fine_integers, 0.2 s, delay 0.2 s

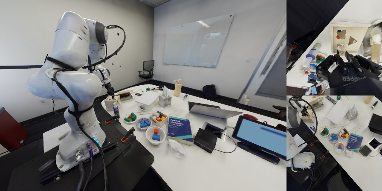R 372 437 180, 17 -21 -96, 75 66 -1, 29. Camera -24 -436 631, 64 62 -45, 69 -73 -2
37162,43735,17977,11862,26368,-1762,2925

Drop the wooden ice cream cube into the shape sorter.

37159,43690,17451,11840,26300,-1777,21
